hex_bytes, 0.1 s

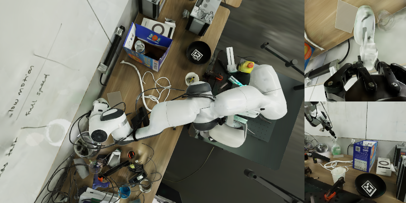R -321 1167 66, -27 86 43, -84 1 -55, 34. Camera 1407, 0 100 8, 100 0 0

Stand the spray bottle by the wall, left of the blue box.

7F27F27F4800800800FF9
